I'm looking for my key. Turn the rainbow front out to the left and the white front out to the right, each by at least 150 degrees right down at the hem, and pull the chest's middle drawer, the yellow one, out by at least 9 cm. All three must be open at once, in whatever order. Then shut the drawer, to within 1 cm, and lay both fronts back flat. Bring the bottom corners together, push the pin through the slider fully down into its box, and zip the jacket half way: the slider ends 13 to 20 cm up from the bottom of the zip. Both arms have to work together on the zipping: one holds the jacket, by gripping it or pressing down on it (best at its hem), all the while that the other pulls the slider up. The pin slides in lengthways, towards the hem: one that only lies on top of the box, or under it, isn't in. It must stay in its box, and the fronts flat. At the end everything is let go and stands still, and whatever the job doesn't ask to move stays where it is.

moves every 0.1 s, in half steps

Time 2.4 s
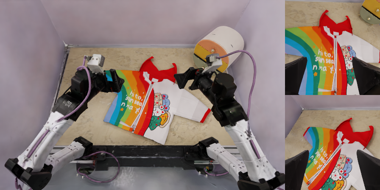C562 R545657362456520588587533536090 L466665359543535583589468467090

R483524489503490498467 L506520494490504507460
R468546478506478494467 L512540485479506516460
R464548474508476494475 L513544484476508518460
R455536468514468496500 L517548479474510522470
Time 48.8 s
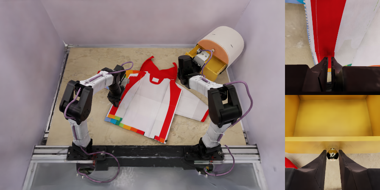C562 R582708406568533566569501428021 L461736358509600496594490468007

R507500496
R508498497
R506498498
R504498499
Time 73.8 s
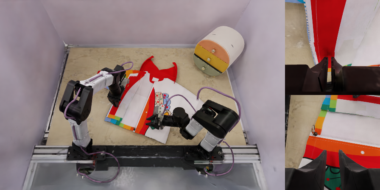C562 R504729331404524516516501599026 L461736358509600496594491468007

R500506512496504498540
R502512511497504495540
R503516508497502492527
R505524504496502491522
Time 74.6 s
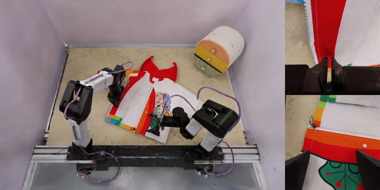C562 R506733331406530515516502599085 L461736357509600496594490468007

R512536504496504483500
R511530505496504486500 L506484501502500506493
R511530505494504487500 L510466501505500511493
R509528503492506488500 L519452500507500517493
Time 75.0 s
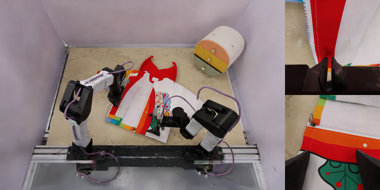C562 R506734331406531515515499599085 L461736357508600496594491468007

R508528504492506488500 L528442498509500521493
R507528503490506488500 L537444495510498522493
R507526503491506489500 L539450491511498524493
R507524500491504489500 L543462489511496524493
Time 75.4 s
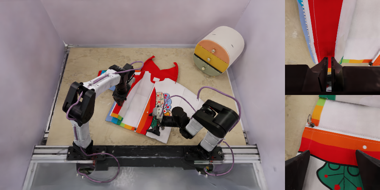C562 R506734332407532515516499599085 L469728356500600499594500465007

R509524499492504491500 L543472489512494526493
R509524496492504491500 L538488492512494526493
R509522496492504491500 L529498493511492524493
R509522496492504491500 L521500496510492522493
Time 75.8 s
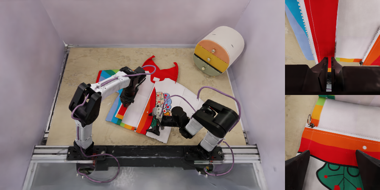C562 R506735332407532515516499599086 L476726353492600502593508464007

R509520496493504493500 L510498501509492518493
R509520496493504493500 L509498503509492513493
R509520496493504493500 L508500504508492509493
R509518496493504493500 L511504505510492508493
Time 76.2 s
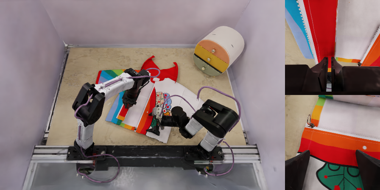C562 R506735332407533515516499599086 L478727351487599502593513465007

R509518496493504493500 L514506507509494506493
R509518496493504493500 L516508506509494506493
R509518496493504493500 L517510508509494506493
R509518496493504493500 L512506511509494506493
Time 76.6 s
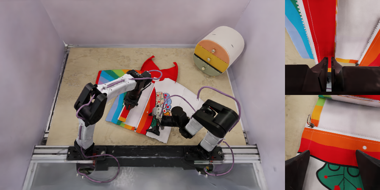C562 R506735332407533515516499599086 L480728350486599502593514465007

R509518496493504493500 L507504514511496505493
R509518496493504493500 L504500517511496505493
R509518496493504493500 L502500518509496503493
R509518496493504493500 L502500518509496503493
R509518496493504493500 L504500517509496503493
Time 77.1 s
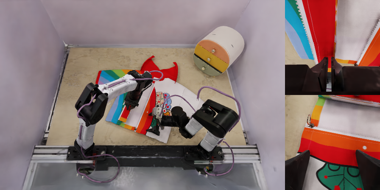C562 R506735332407533515516499599086 L480729350485599502593515466007

R509518496493504493500 L504498517509496503493
R509518496493504493500 L503498515509496503493
R509518496493504493500 L499498513508498502493
R509518496493504493500 L498498508
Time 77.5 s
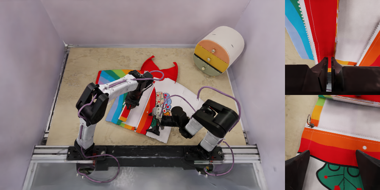C562 R506735332407533515516499599086 L480729350483599504593517467007

R509518496493504493500 L499500506
R509518496493504493500 L499500506
R509518496493504493500 L499500506
R509518496493504493500
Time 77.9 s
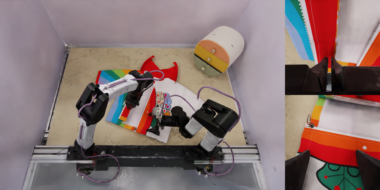C562 R506735332407533515516499599086 L480729351483598505593518468007

R509518496493504493500
R511518495493504493500
R511518495493504493500
R511518495493504493500
R511518495493504493500
R511518495493504493500 L498498497498500501515
R511518495493504493500 L498498497498500501515
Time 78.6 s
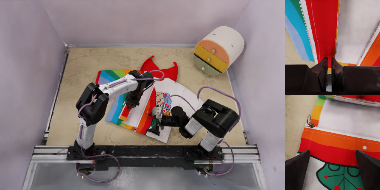C562 R506735332407533515516499599086 L480729352483598507593518468014

R511518495493504493500 L499498496498500501514
R510518493493504493500 L500498493
R510518493493504493500 L500500493
R511518495493504493500 L501500494
R511518495493504493500 L501500494
R511518495493504493500 L512500490493502490500
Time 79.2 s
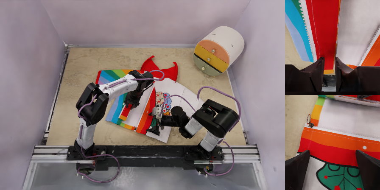C562 R506735332407533515516499599086 L480729352483598507593519468021

R510518493493504493500 L523500485489500483500
R510518493493504493500 L539488479487502473500
R510518493493504493500 L551474476484502465500
R511518495493504493500 L558446476485502459500
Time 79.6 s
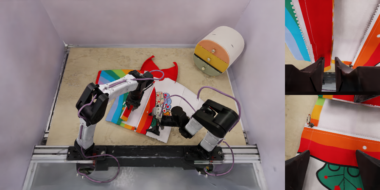C562 R506735332407533515516499599086 L484729349490599501594510468021

R511518495493504493500 L562418478485502455500
R511518495493504493500 L541414478491504461500
R511518495493504493500 L513422472492506469500
R511518495493504493500 L487472458495510489500
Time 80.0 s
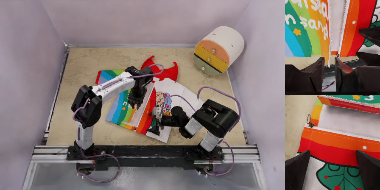C562 R506735332407533515516499599086 L490719347507600499594493468021

R510518493493504493500 L476516453497510502500
R510518493493504493500 L478548452497510509500
R511518495493504493500 L489544469500510507500
R511518495493504493500 L505536485506508501500
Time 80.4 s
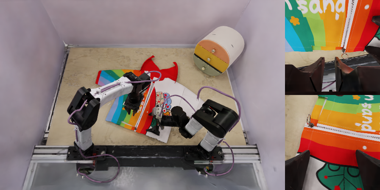C562 R506735332407533515516499599086 L485724340502600494594496466021

R511518495493504493500 L509530499509506499500
R511518495493504493500 L506530501509504499500
R510518493493504493500 L504528499506504498500
R510518493493504493500 L506524498506504498500
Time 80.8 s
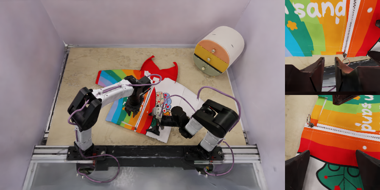C562 R506735332407533515516499599086 L485728340501600496593498464021

R511518495493504493500 L506522498504504499500
R511518495493504493500 L505520497
R511518495493504493500 L505522497
R510518493493504493500 L501524494
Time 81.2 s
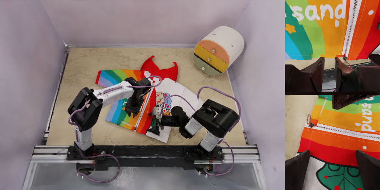C562 R506735332407533515516499599086 L485731339501600497593498464021

R510518493493504493500 L502520496
R511518495493504493500 L505514497
R511518495493504493500 L505510497
R511518495493504493500 L505508497
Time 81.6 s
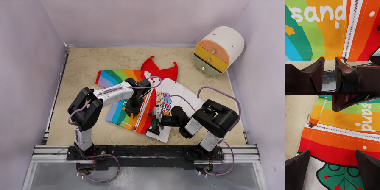C562 R506735332407533515516499599086 L485732339501600498593498463021

R510518493493504493500 L504508495
R510518493493504493500 L502508496
R511518495493504493500 L502508496
R511518495493504493500 L501506497
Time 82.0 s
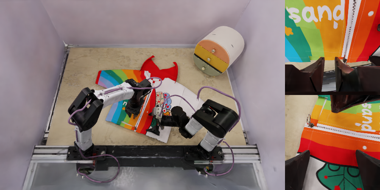C562 R506735332407533515516499599086 L485732339502600498593498463021

R511518495493504493500 L499504498
R510518493493504493500
R510518493493504493500
R511518495493504493500
R511518495493504493500
R511520495493504493500 L505510504
R513522494492504491500 L507516507
R513524494492504491500 L511520509
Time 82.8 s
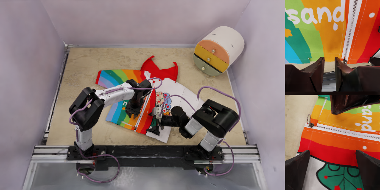C562 R506735332407533515516499599086 L485733339501600498593498463021

R513524494492504491500 L513518513501500502500
R514526493491504489500 L514512514
R514526493492504491500 L514508514
R514526493491504489500 L514506514
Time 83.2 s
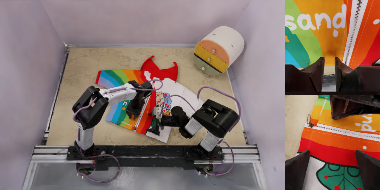C562 R506735332407533515516499599086 L486737339499600496593500462021

R514526493492504491500 L514502514505500497500
R514526493491504489500 L513502513
R514526493491504489500 L511500509
R514526493492504491500 L510500508
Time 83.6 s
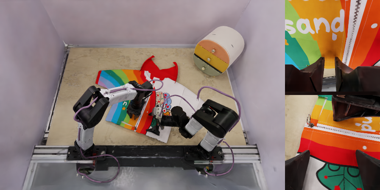C562 R506735332407533515516499599086 L486738340499600498593500462021

R514526493492504491500 L507498507
R514526493492504491500 L507498507
R514526493491504489500 L506498506
R514526493491504489500 L506498506
R514526493491504489500 L506496506
R514526493491504489500 L506496506
R514526493492504491500 L506496506
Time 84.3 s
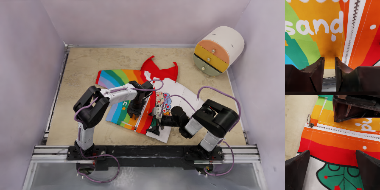C562 R506735332407533515516499599086 L487738340499600498593500462021

R514526493491504489500 L505496504
R514526493491504489500 L502496503
R514526493491504489500
R514526493491504489500
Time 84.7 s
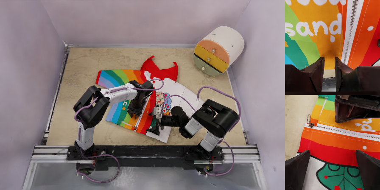C562 R506735332407533515516499599086 L487738341500600499593499462021

R514526493492504491500
R514526493492504491500
R514526493491504489500 L499500498500500500479
R514526493491504489500 L499500498500500500479
R514526493491504489500 L499500498500500500486
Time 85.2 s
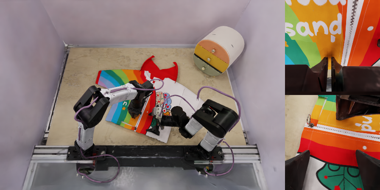C562 R506735332407533515516499599086 L487738341500600499593500462007

R514526493491504489500 L499500498499500498493
R514526493491504489500 L499500498499500498493
R514526493491504489500 L499500498499500498493
R514526493491504489500
R514526493491504489500
R514526493491504489500
R514526493491504489500
R514526493491504489500
R514526493491504489500
R514526493491504489500
R514526493491504489500
R514526493491504489500
R514526493492504491500
R514526493491504489500
R514524493491504489500
R514526493491504489500
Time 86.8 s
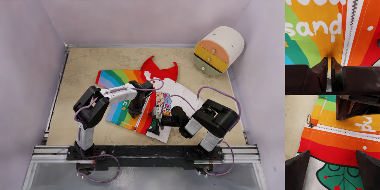C562 R506735332407533515516498599086 L487738341500600499593499462007

R514526493491504489500 L498500497500498500493
R514524493492504491500 L497500495
R514524493491504489500 L495500489
R514524493491504489500 L493500483
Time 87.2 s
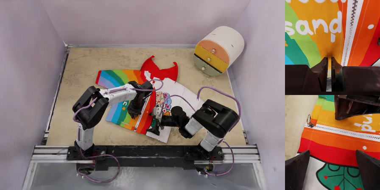C562 R506735332407533515515498599086 L487738340501600499593498462007

R514524493491504489500 L491500479
R514524493492504491500 L490500478
R514524493492504491500 L493500483
R514524493492504491500 L493500483
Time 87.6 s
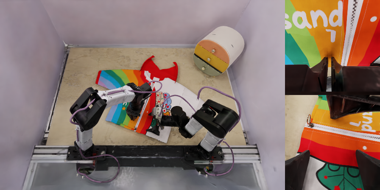C562 R505735332407533515515498599086 L486738338502600499593497463007

R514524493492504491500 L493500483
R514524493492504491500 L493500483
R514524493492504491500 L492500481
R514524493492504491500 L491500479
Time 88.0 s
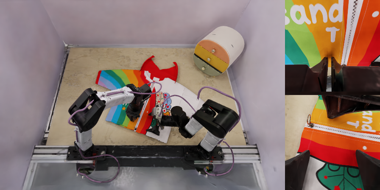C562 R505735332407533515515498599086 L486738336502600499593497463007

R514524493492504491500 L492500481
R514524493490504492500 L493500486
R514524493490504492500 L494500492
R514524493490504492500 L496500493
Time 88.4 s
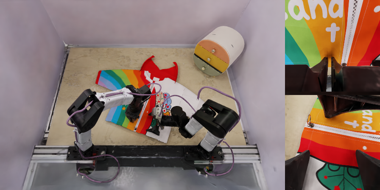C562 R505735332407533515515498599086 L485738335503600499593497463007

R514524493490504492500 L494500492
R514524493490504492500 L494500492
R514524493490504492500 L496500493
R514524493490504492500 L497500495
R514524493490504492500 L497500495
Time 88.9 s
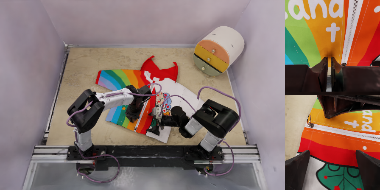C562 R505735332407533515515498599086 L485738335502600500593498464007

R514524493490504492500 L497500495
R514524493490504492500 L497500495
R514524493490504492500 L497500495
R514524493489504491500 L497500495
R514524493489504491500 L497500495
R514524493490504492500 L497500495
R514524493490504492500 L498500497
R514524493489504491500 L498498497
R514524493489504491500 L498500497
R514524493489504491500 L496500498499500503514
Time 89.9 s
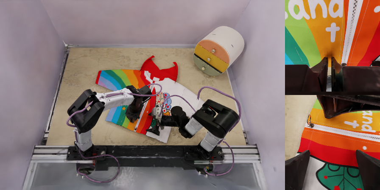C562 R505735332407533515515498599086 L485738335502600500593498464007

R514524493489504491500 L496500498499500503509
R514524493489504491500 L496500498499500503508
R514524493490504492500 L504498507
R514524493490504492500 L510500515504498495500
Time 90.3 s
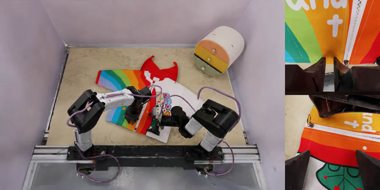C562 R505735332407533515515498599086 L483738332498600497593501463016

R514524493490504492500 L513500516504498495500
R514524493490504492500 L513500516504498495500
R514524493490504492500 L512490514504498495500
R514524493490504492500 L510478512504498495500
R514524493490504492500 L514446507
R514524493490504492500 L517414503
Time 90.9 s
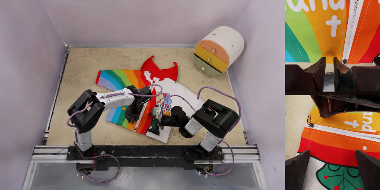C562 R505735332407533515515498599086 L485736333499600498593500463016

R514524493490504492500 L519422490
R514524493490504492500 L520440475
R514524493490504492500 L515468464
R514524493490504492500 L513486465497496502500
